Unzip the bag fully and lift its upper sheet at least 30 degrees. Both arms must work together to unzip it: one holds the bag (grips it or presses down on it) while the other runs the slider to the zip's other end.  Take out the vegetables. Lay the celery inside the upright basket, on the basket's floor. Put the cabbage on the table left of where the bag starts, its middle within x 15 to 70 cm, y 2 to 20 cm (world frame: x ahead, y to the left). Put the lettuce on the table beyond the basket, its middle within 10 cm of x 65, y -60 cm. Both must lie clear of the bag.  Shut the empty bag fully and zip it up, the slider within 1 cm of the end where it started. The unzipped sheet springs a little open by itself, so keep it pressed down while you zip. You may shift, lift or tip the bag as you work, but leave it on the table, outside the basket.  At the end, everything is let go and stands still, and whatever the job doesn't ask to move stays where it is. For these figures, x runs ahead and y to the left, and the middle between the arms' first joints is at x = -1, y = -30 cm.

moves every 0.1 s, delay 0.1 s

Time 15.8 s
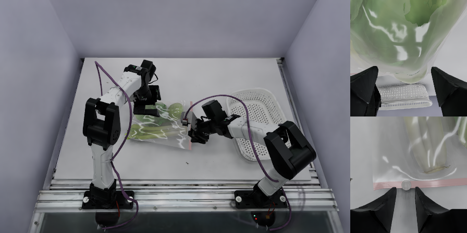C560 R520736358432572512516499599030 L481724389510599504502496600084

R500511499 L490542489494502511500
R500509499 L490543489494502511500
R500509498 L490543489493502511500
R501510497497499499500 L490543489494502511500
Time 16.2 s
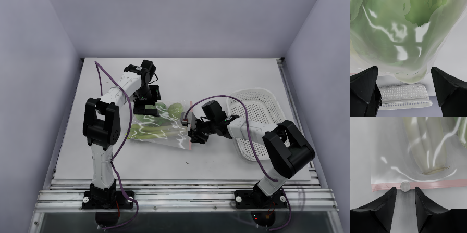C560 R519737358432572512516498599030 L481724389510599504502496600084

R501510497497499499500 L490543489493502512500
R501509497497499499500 L490543489493502511500
R500506498 L490543489493502512500
R501506497 L490543489494502512500
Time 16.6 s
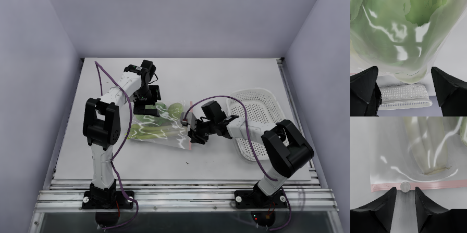C560 R519738358432572512516499599030 L481724389510599504502496600084

R501506498498499499470 L490543489494502512500
R501506498498499499470 L490543489494502512500
R501505501500500499480 L490543489493502512500
R501505504501500499486 L490543489493502512500
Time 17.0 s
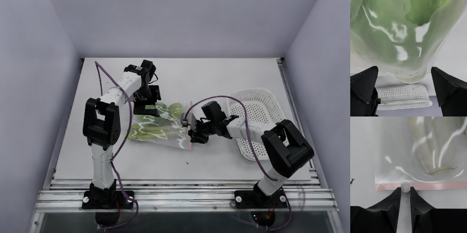C560 R519738356431572509515502599015 L481724389510599504501496600084

R501505504501500499486 L490543489494502512500
R501505504501500499486 L490543489493502512500
R501505504 L490543489493502512500
R501505504 L490543489494502512500
R501505504 L490543489494502512500
R501505503 L490543489494502512500
R501505503 L490543489493502512500
R501505503 L490543489494502512500
R501505503 L490543489493502512500
R501505503 L490543489493502512500
R501501508 L490543489494502512500
R501497512 L490543489494502512500
R501496524 L490543489493502512500
R502494535 L489543489493502512500
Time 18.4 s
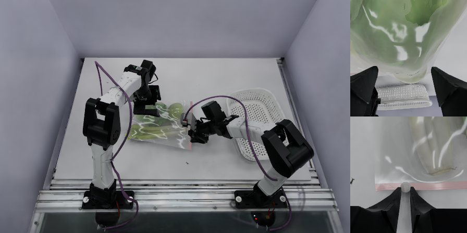C560 R519738356431572508514502599015 L481724389510599504501496600084

R502493547 L490543489494502512500
R503493557505501500490 L490543489494502512500
R502492569509502500490 L490543489494502512500
R503492581514503500490 L490543489493502511500
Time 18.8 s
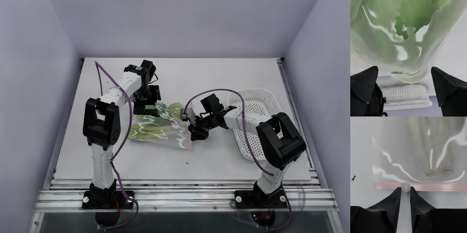C560 R520738359432573495511517598015 L481724389510599504501496600084

R502492591518504500490 L490543488493502511500
R502491598521504501490 L491543488493502511500
R502491602524504500490 L491542486493503511500
R502491599523503500490 L491542485492503511500
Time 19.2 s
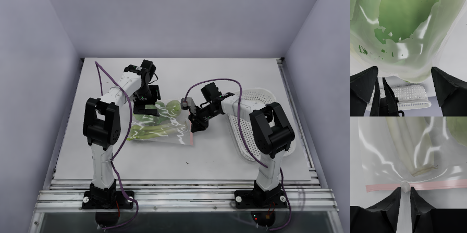C560 R520737378431572498514516598015 L480724389509599505501495600084

R504492578516501499490 L491542485492503511500
R506493564511499498490 L491542485492503511500
R508494557508499497490 L491542485492503511500
R509494553506499497490 L491542485492503511500
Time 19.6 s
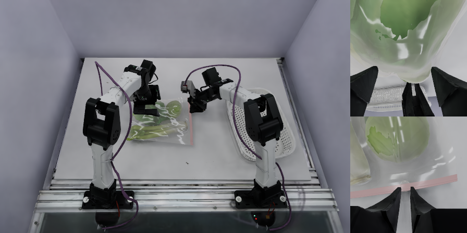C560 R519736396430571506515506599015 L480724389509599505501495600084

R510495542505499497490 L491542485492503511500
R511495532504499497490 L491542485492503511500
R511496518504499497490 L491542485492503511500
R511496512503499497490 L491542485492503511500
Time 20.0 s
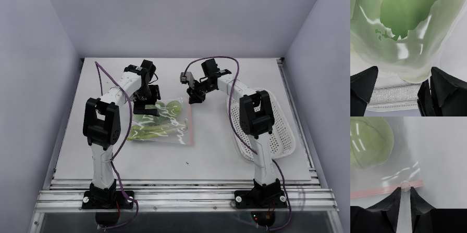C560 R519736408430571508515504599015 L480724389509599505501495600084

R511496508503499497490 L491542485492503511500
R511496508503499497490 L491542485492503511500
R511496508503499497490 L491542485492503511500
R511496508503500498490 L491542485492503511500
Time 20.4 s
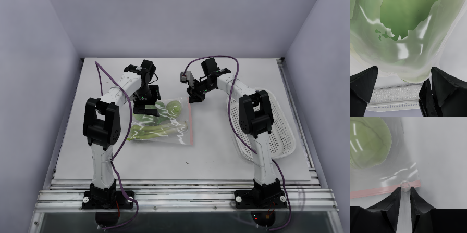C560 R519736408430571507514504599015 L480724389509599505501495600084

R511496508503500498490 L491541486492503511500
R511496507503501498490 L491542485492503511500
R510496507502501498490 L491542485492503511500
R509496506 L491542485492502511500
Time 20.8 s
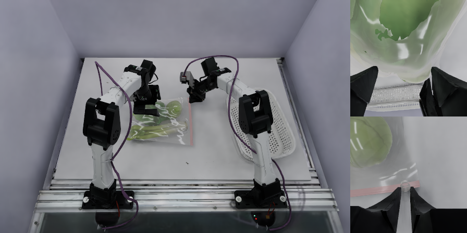C560 R519736408431572506512503599015 L481724389509599505502495600084

R507496506 L490542485492502511500
R505497504 L489542485492501511500
R503498502 L488542485492501511500
R501498501 L487542485491500512500
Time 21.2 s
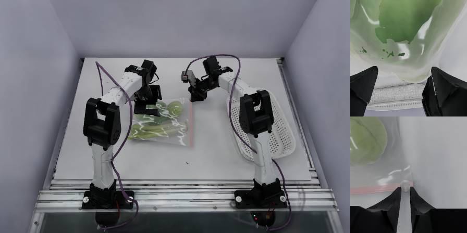C560 R521736410431572507513502599015 L482724390510599506503494600084

R501498501 L486542485491500512500
R501498501 L486542485491500512500
R501498501500501500521 L486542485491500512500
R501499501500501500521 L486542485491500512500
R500499500500501500519 L486542485491500512500
R491497495 L486542485491500512500
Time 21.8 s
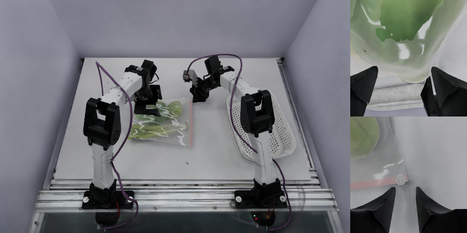C560 R527736413435575512518500598034 L482724390511599506503494600084

R481496490499496504500 L486542485491500512500
R480496489499496504500 L486542485491500512500
R482496490499496504500 L486542484491500512500
R488496493499497504500 L486542484491501512500
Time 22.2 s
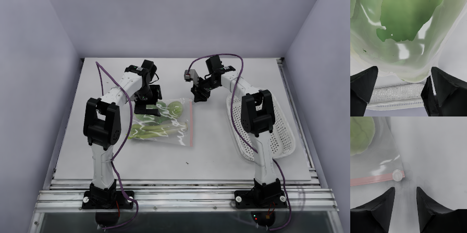C560 R525736412435575511516500599034 L482724390511599506503494600084

R495496497499499503500 L486542484491501512500
R505492499 L486542484491501512500
R511488499 L486542484491501512500
R517482499 L487534486492501511500
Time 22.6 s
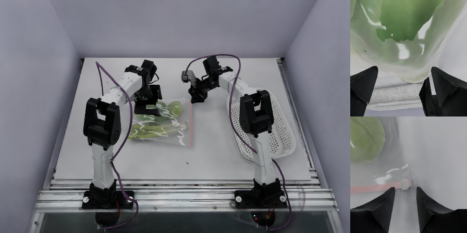C560 R522736410432573508513501599034 L482724390511599506503494600084

R524476498 L488527487493501510500
R522479492494506503506 L491509490495501507500
R516484485488510507506 L495491494497501505500
R508491475480515511513 L493477495499502503500
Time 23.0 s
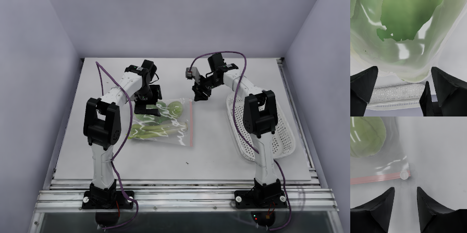C560 R526730410431572509516503599037 L482724390510599505503494600084

R502498469473520514509 L491463495502503501500
R499499469470523516515 L477459487506512504500
R498496471470526518510 L462458480508522508500
R498493474471527519515 L445454472512531513500
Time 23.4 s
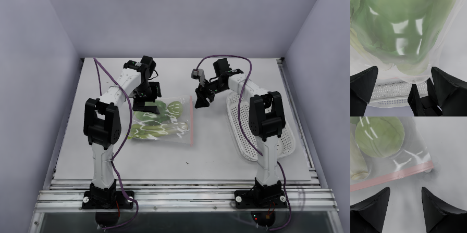C560 R527730399424565505531529591053 L480718389510599505507494600084

R497490477471528519509 L433455466514536516500
R496488480472527520515 L428462460514540519500
R495489482472527520510 L427466461513542521500
R495490483473526519514 L427468463513543522500
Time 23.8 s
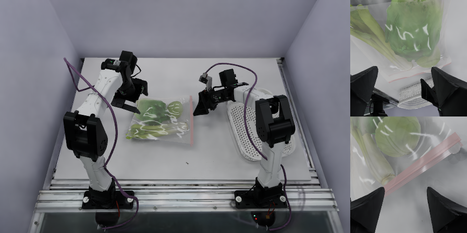C560 R526730386415553508545563563073 L459703380502598519540482590084

R496490485474525518508 L428469465513544522500
R497489493481521515508 L428470465513544522500
R498489499486517512500 L429470466514545522500
R499490507493511508500 L431469468514546522500
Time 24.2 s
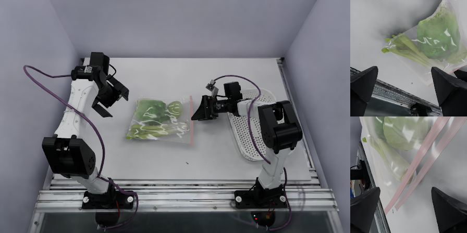C560 R524729379411544513546580538082 L440694372496595530567481571084

R501492509497507505500 L434469470515547522500
R502495508500504502500 L439470474514546520500
R504499506500503501500 L444473475513546519500
R504501505501503500500 L454477481512542517500
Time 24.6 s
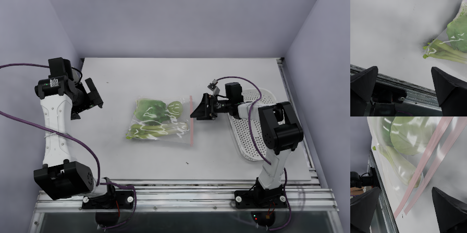C560 R523727380410540516543584532083 L417685361491589544590488543084

R505501504 L464478485511539515500
R504502503 L479480492510533511500
R503502502 L489480497509527509500
R502502502 L499485501508519506500
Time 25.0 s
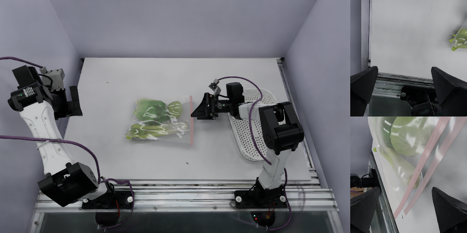C560 R524726381410539518543584532083 L403680356495586551599496516084

R501502501 L503490503506514504500
R501502501 L504493503505509502500
R501502501 L503493503504506502500
L503493503504504501500
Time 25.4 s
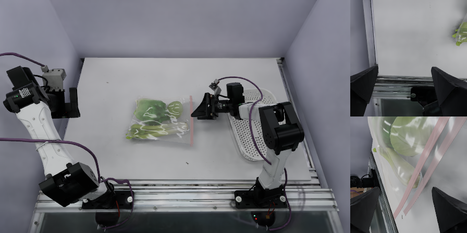C560 R524727381410539518543584532083 L403679355498584554600499505084

L503493503504504501500
L502493503504503501500
L501494503504502501500
L501495502503501501500
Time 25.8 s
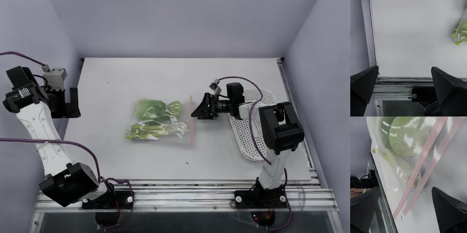C560 R524727381410540519544584532083 L404678356500584555600499502084

L500496501
L499498502
L498499502
L498500502
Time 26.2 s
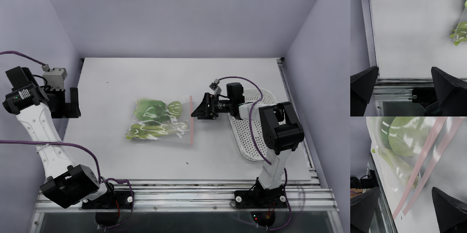C560 R524727381410540519544584532083 L404677356500583556600499501084

L498501501
hold
hold
hold
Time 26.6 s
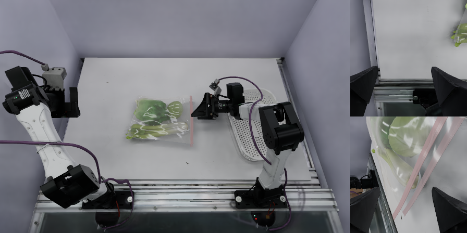C560 R524727381410540519544584532083 L404677356499582557600500502084

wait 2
R494500500
R488500500
R480500501
R474500502
R469500502
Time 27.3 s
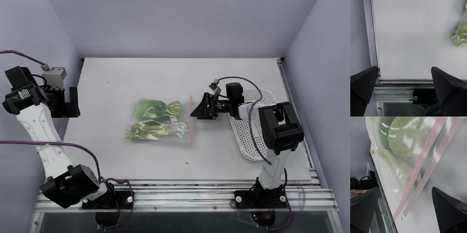C560 R522727381411541519545584531083 L404677356499582557600500502084

R468500505
R472501508
R475502510
R482505509
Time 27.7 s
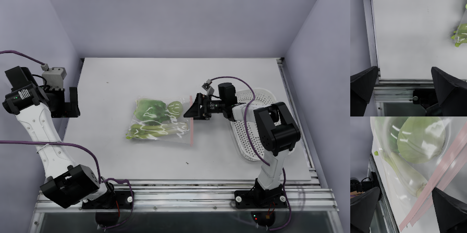C560 R515726380410540519544584532083 L404677356499582557600500502084

R487506508
R490506507
R491505507
R491499507500501501500
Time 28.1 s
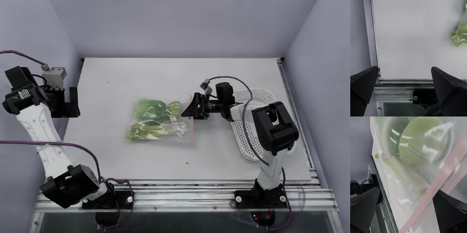C560 R514726381411540520545584531083 L404677356499582557600500502084

R490493507500501502500
R490483505500503502500
R490475504501504503500
R489463504502505504500
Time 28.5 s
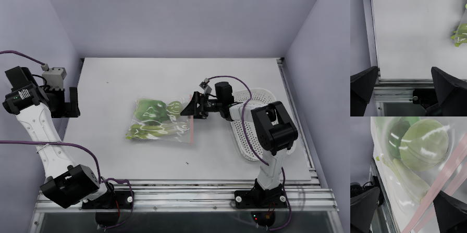C560 R512725382411540521545584529083 L404677356499582557600500502084

R488451505504505505500
R487444505504505506500
R485443505504506506500
R483446505503506507500
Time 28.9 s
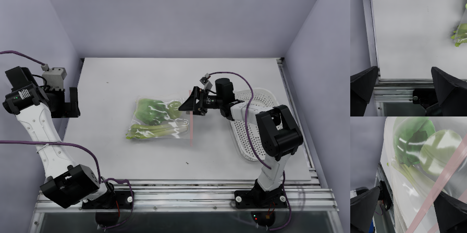C560 R510714383410536526543585529083 L404677356499582557600500502084

R482449504502507507500
R479450505502507508500
R478449507502507508500
R475447508504507510500
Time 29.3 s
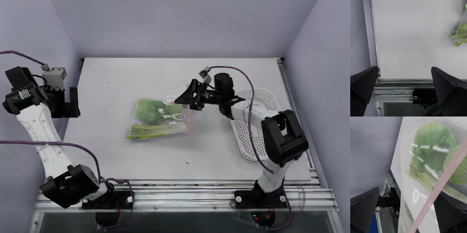C560 R504700383410530532539588528083 L404677356499582557600500502084

R473445509505508510500
R471446508506508511500
R469446509507509512500
R468447510508509512500
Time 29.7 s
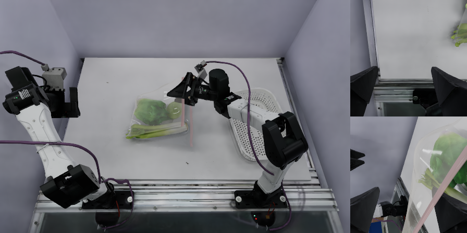C560 R497691384410524536535589528083 L404677356499582557600500502084

R468449511508509513500
R467452512508509513500
R466459513508509513500
R464468514507509512500
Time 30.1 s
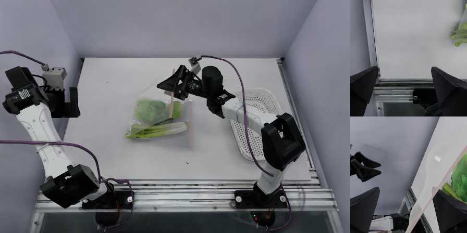C560 R488677385410513542528591532083 L404677356499582557600500502084

R463476515506509511500
R464480515505509511500
R465479514506509511500
R472480513506508511500
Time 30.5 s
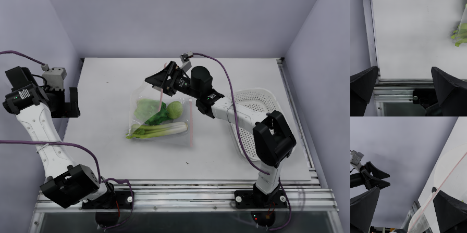C560 R477671387412503547522591535083 L404677356499582557600500502084

R478481511505507509500
R487486510504505507500
R493488509503504506500
R495491506503503504500
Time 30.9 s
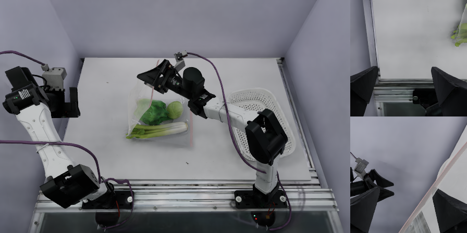C560 R471668389414496551518591537083 L404677356499582557600500502084

R495494505502502504500
R495494504502502503500
R495494504502502503500
R496495503502501503500
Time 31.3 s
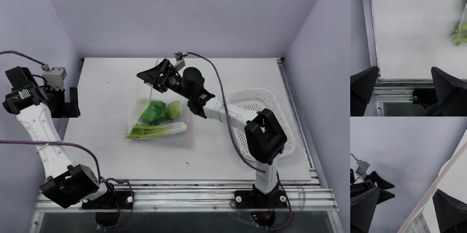C560 R470668389415495552518591537083 L404677356499582557600500502084

R498495502
R499496501
R500497501
R500498500
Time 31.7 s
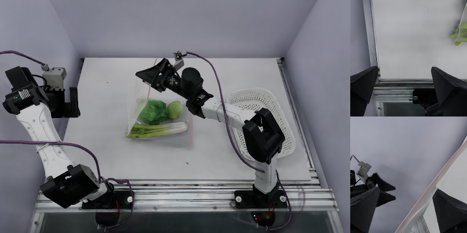C560 R469667390415493553516591538083 L404677356499582557600500502084

hold
hold
hold
hold
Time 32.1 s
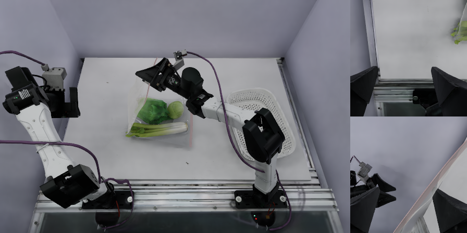C560 R470667390416492553516591539083 L404677356499582557600500502084

R508500499
R516500499
R534502497
R550504493
R555508490503495494500
R548506487509490490500
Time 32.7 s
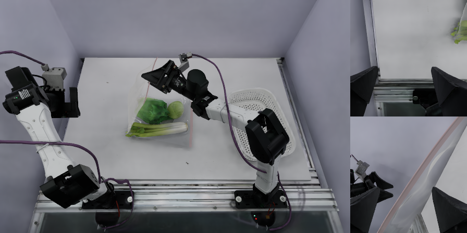C560 R480670391416495554518591537083 L404677356499582557600500502084

R531512481515482483500
R520527476518476475500
R513541474518473469494
R512544474519472466494
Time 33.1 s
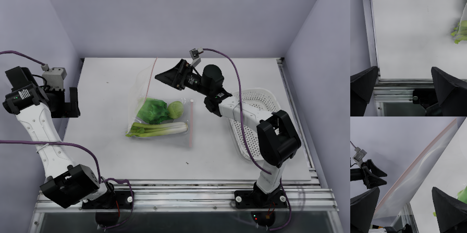C560 R487671390410499543523583551083 L404677356499582557600500502084

R512542475521471466492
R513548475521471465500
R515557475519471464494
R517566476516471463500
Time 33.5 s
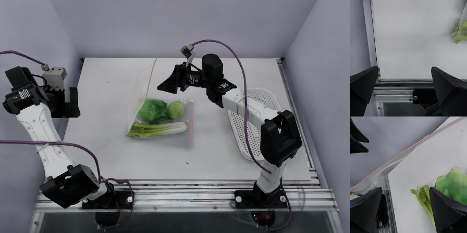C560 R489677385405520522530556577074 L404677356499582557600500502084

R519569475515471462495
R520567472514471462500
R522564468514471463495
R522561466514471463500
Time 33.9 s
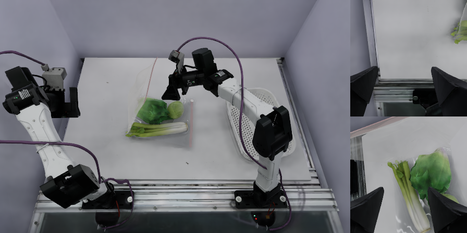C560 R491690385412547509525530592069 L404677356499582557600500502084

R523559466515471463494
R525557470515471462500
R524558473513474465500
R522558476511477468500
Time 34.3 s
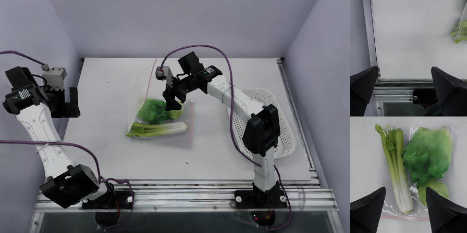C560 R493701380426568502510508599063 L404677356499582557600500502084

R515560480506484476500
R508559484502489484500
R506552487498494489500
R506545489496496493500
